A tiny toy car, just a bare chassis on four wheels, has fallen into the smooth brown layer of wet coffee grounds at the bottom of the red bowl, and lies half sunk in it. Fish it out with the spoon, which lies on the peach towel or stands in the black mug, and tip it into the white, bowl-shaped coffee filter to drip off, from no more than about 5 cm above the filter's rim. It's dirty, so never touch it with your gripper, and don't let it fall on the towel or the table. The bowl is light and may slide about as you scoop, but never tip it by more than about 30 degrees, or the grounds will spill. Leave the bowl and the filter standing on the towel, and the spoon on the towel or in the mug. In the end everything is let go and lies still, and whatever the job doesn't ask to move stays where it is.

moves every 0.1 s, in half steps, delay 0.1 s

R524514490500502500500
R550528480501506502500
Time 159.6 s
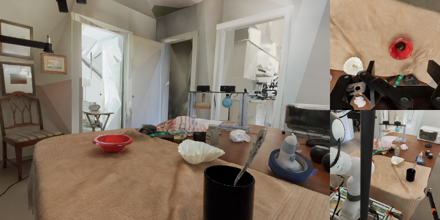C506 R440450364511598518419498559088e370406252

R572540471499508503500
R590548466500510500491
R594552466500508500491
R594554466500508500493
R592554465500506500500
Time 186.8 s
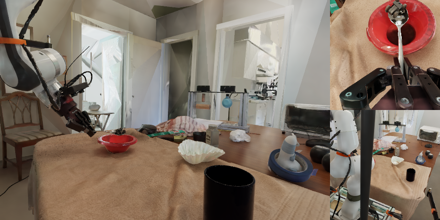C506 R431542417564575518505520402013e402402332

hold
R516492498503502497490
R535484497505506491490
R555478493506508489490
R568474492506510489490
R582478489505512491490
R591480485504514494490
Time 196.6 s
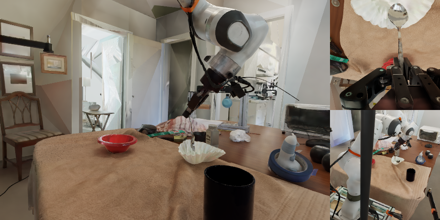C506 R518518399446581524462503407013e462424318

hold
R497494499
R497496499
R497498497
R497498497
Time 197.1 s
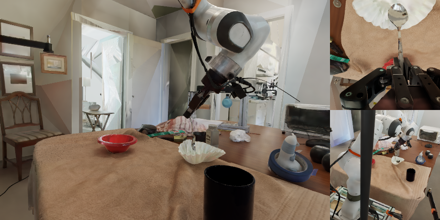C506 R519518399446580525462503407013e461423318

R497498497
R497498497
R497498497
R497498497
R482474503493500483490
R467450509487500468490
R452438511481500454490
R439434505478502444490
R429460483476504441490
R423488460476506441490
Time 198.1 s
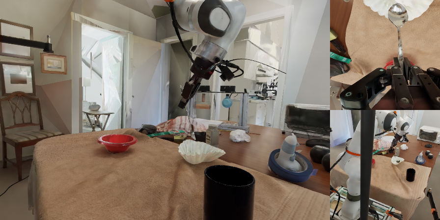C506 R513509404461590519464505407013e452413317

R424520436477506442490
R426540422479506444490
R443538433485506457490
R443536434487506456490
R445532438488506453490
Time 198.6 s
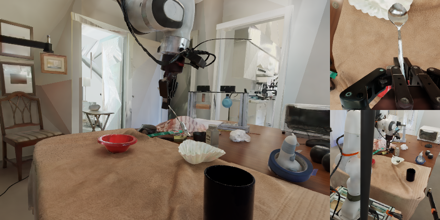C506 R500513397489599507465503406013e432399313

R456524451490506459490
R447528454492506458490
R447530454491504456490
R456526461492504460490
R453534463493502462490
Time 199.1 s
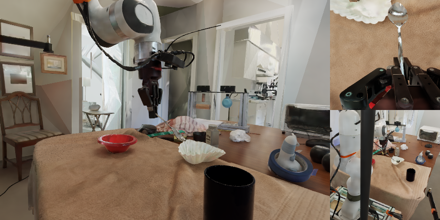C506 R490520387513599497463502407013e421394308

R455540464495502461490
R460542471496502463490
R458552472497502465490
R457558474497502467490
R458562476499502466490
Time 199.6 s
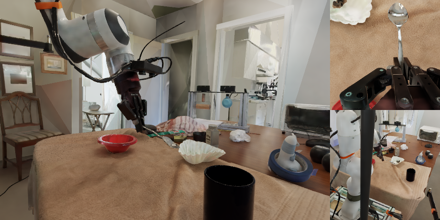C506 R482530377536592487463502407013e417393308

R459572480498500468490
R460578482497500471490
R466576486496502474490
R474564493497502477490
R481556501499500481490
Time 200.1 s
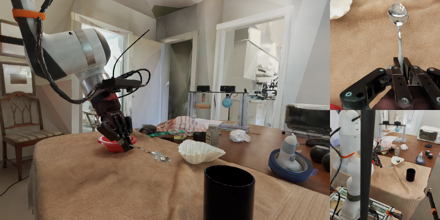C506 R475543369551584483463504407013e420395312

R488548507500500483490
R491542510501500487490
R494536511502500488490
R496528517503498490490
R500524522503498490490
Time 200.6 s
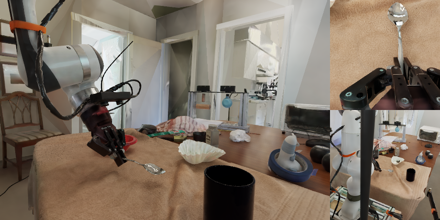C506 R472549366556580480462504407013e423398318

R502524525503498492490
R504524526504498494490
R505526528505498496490
R507524527505498496490
R507518527507498495490
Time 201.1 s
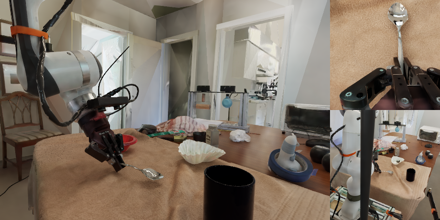C506 R471553365557580480463503407013e425399320

R509514527507498495490
R509510527504500494490
R509506527505500496490
R509506527505500496490
R506506526505498496490
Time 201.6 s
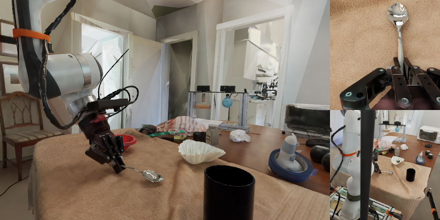C506 R472554366558579480463504407013e426400322

R505506522
R503506514
R503504507
hold
hold
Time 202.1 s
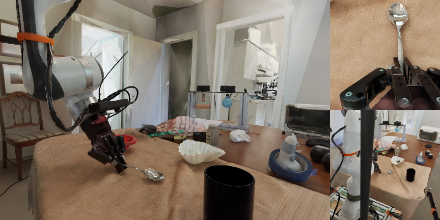C506 R472555369559579482464507407013e427401324

hold
hold
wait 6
R497498497500500500514
hold
hold
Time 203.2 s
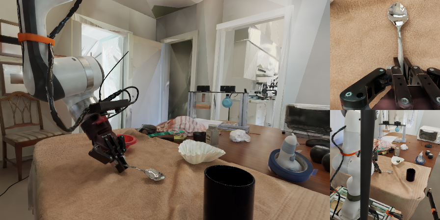C506 R473555369559579482464507407017e427401324

R497500497500500500493
R496500495500502500487
R497500497500502500491
hold
hold
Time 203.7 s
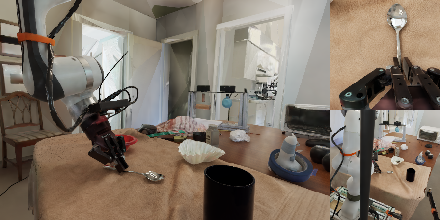C506 R472555369559578482463507407014e427401324

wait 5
R497500499500500500514
R499500498500500500514
R499500498501500502510
hold
hold
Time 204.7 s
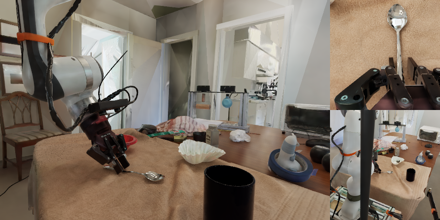C506 R472555369560578482463507407028e427401324

hold
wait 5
R500484500499500503508
R500468500498500501508
R494438502498498501511
R491412506499496498505
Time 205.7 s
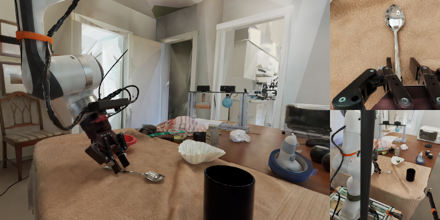C506 R472553368558579481461507408037e425400322

R480380510
R470360512499494498500
R464346512499494496500
R461340509498492494500
R470380501495492493500
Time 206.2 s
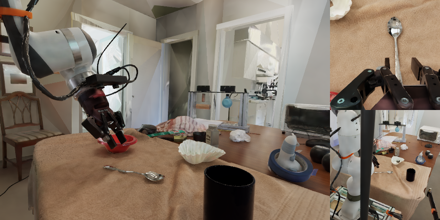C506 R468535371556581482460507409041e413393309

R481424495495494493500
R489462489493494494500
R496486489492496497500
R496494495492496497500
R497494499493496499500
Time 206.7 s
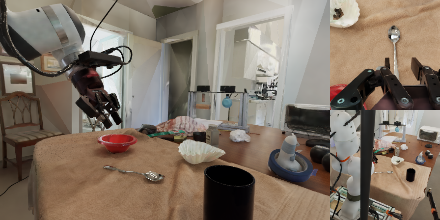C506 R465523371558580484462509408041e403390299

R497494503495498498500
R498494505
R500494506
R503496507
R502496506
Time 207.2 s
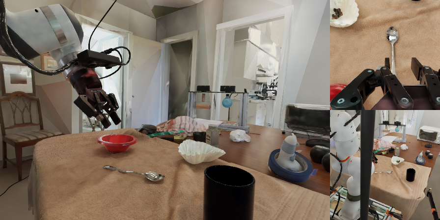C506 R464523370559579482463507407041e403390299

R503500503
R501500502
hold
hold
hold
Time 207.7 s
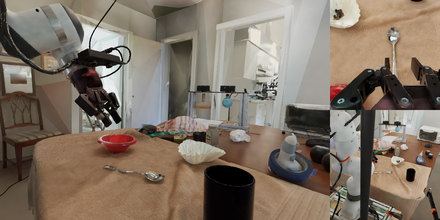C506 R465522371559579482463507407041e403390299

hold
hold
hold
hold
hold
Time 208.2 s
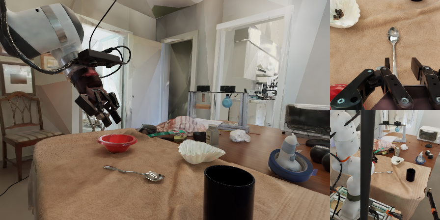C506 R465522371559579482463507407041e403390299

hold
hold
hold
hold
